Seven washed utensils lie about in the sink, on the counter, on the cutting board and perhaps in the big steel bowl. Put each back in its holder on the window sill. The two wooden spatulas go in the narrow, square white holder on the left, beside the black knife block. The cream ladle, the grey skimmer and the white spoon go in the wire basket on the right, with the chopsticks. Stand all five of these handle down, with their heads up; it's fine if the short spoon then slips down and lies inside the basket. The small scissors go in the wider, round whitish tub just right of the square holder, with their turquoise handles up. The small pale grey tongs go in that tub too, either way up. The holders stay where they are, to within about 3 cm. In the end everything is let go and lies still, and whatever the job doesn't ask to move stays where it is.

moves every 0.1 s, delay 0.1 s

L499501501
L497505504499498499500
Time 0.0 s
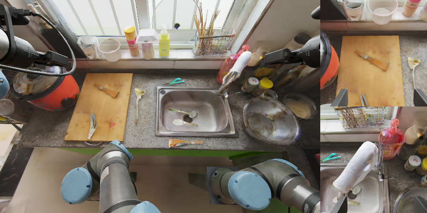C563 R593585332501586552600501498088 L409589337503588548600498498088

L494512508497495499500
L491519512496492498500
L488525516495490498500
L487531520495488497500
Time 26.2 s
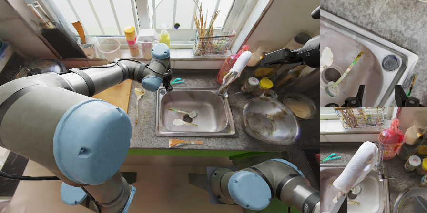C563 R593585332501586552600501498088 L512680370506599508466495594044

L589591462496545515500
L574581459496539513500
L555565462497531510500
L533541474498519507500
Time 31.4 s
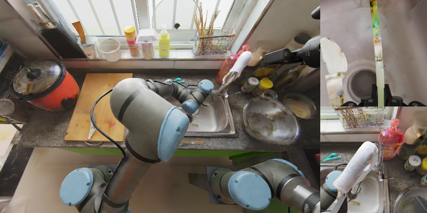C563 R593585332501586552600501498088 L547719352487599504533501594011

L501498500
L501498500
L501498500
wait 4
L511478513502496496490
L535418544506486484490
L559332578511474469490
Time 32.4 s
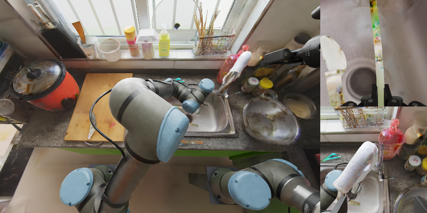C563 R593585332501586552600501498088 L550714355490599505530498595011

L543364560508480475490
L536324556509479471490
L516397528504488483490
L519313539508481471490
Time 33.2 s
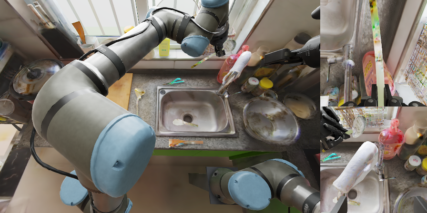C563 R593585332500586552600501498088 L569610383542586528479479596011

L499479500500498497490
L499502501
hold
L500502501
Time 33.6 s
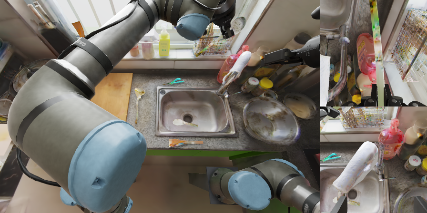C563 R593585332500586552600501498088 L569595384547583531474480594011

L500502501
L500502501
hold
hold
hold
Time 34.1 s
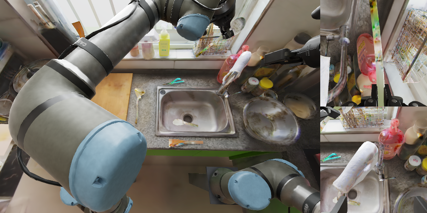C563 R593585332500586552600501498088 L569595384547583531474480594011

hold
L503499507501499499490
L511495524504494497490
L523488547508488493490
L534482567512482489490
L541479577514478484490
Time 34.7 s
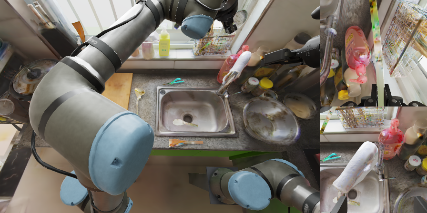C563 R593585332500586552600501498088 L574593395548578541464475590011

L543477580515476479490
L541477575515475475490
L535478564514477472490
L529482550512479472490
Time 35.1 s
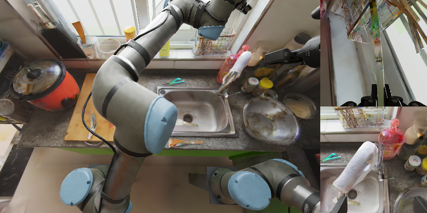C563 R593585332500586552600501498088 L589584423549554568433474569011

L521486537510483474490
L514490524508488478490
L507495513505493485490
L503498504502497493490
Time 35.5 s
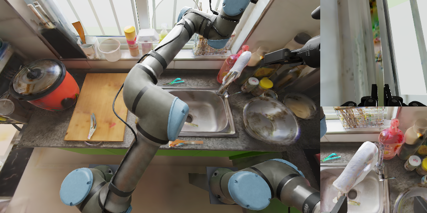C563 R593585332500586552600501498088 L596579436547530583415491551011

hold
hold
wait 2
L501506500
L501512500
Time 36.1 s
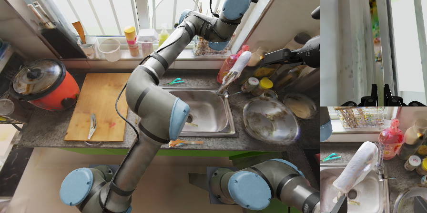C563 R593585332500586552600501498088 L597579437547527584413494550011

L501518500
L500518500
L500512500
L499510499
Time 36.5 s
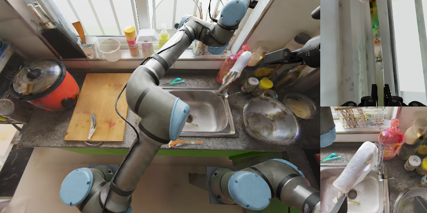C563 R593585332500586552600501498088 L597585437547527584414494550011

L499510499
L499515499
L499513500
L499509500
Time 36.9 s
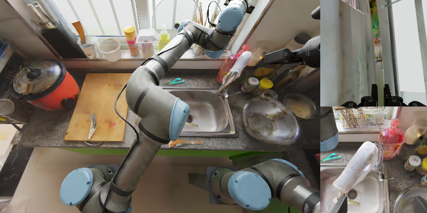C563 R593585332500586552600501498088 L597590437547527584414494550011

L499509500
L500513500
L500517500
L500517500
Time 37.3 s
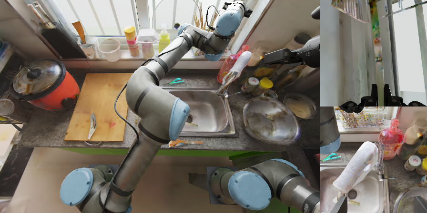C563 R593585332500586552600501498088 L597594437547527584413494550011

L500514500
L500514500
L500515500
L500518500
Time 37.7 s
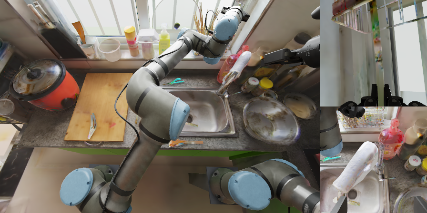C563 R593585332500586552600501498088 L597599436547527584413494550011

L500518500
L500514500
L500514500
L500515500
